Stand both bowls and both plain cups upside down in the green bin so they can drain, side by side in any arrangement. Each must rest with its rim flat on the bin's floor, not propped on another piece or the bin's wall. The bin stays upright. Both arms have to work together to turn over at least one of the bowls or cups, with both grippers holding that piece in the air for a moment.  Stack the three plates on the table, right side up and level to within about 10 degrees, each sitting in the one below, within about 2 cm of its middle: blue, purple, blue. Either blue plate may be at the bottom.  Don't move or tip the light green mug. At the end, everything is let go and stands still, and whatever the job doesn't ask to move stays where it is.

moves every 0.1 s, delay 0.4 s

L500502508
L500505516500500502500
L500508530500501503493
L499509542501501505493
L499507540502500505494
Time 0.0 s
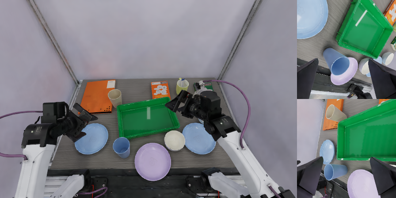C552 R526646357446538575571568517087 L428656337510577563561445558087

L498503544504500505485
L497498546507500505485
L496495549507500505489
L497494554507500507485
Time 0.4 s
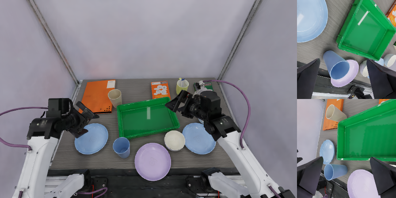C552 R526646357446538575571568517087 L428660344509580559562449559081

L497490557508501508485
L497488555509501508489
L496490555509501509485
L496493555508502510485
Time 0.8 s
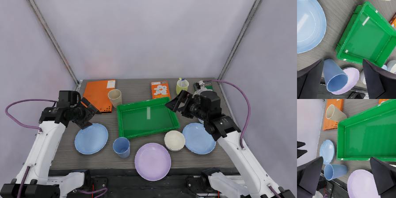C552 R526646357446538575571568517087 L428665354507583556564454561065

L497494553507502510489
L497496554507503512495
L497497553507502513500
L497497551507503513500
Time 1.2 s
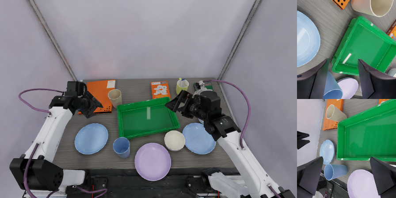C552 R526646357446538575571568517087 L428667368502583556568457560044

L497499551506503514500
L497501551506503515500
L497502548506502515500
L497502543506502515500
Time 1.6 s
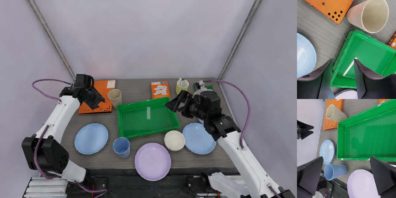C552 R526646357446538575571568517087 L428671382497583556573464558034

L496500536506502514500
L496496532506501512500
L496494528506501510500
L496493525506501509500
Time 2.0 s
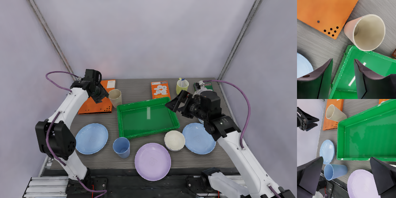C552 R526646357446538575571568517087 L429676394489582556579473555034

L496493521506501508500
L497493519505501507500
L498493519505500507500
L499493519505500506500
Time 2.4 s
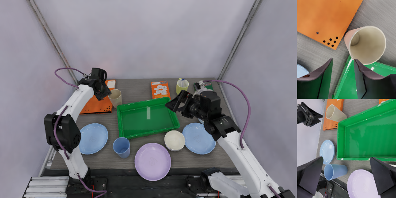C552 R526646357446538575571568517087 L429680401483581556583481553034

L499494518505500506500
L498493515505500505500
L497490514506500504500
L498488513506500503500
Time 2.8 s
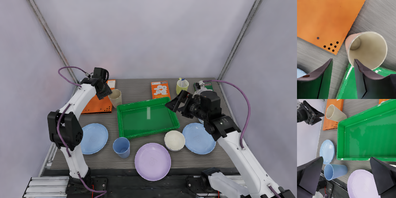C552 R526646357446538575571568517087 L429681404480580557584485552034

L498488512506500503500
L498488511505500503500
L498489510505499502500
L499489509505499502500
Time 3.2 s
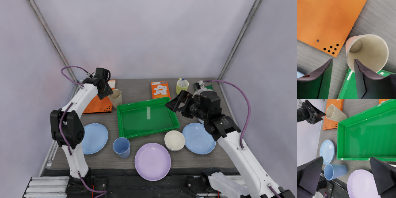C552 R526646357446538575571568517087 L429683405478579557585487551034

L499493506503500501500
L500497503
hold
hold
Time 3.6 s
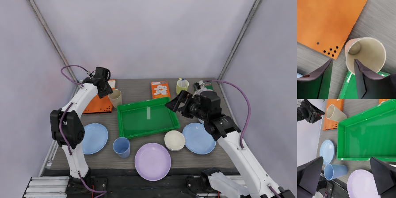C552 R526646357446538575571568517087 L428681407477578559585487551034

hold
hold
hold
hold
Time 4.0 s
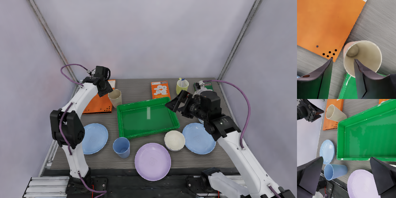C552 R526646357446538575571568517087 L428680408476576561585487550034

L501510499498500500500
L502519499496500501500
L503528499493500501500
L504535498492500501500
L504534498492500501500
L503528497493500501500
L502517497496500500500
L501510497
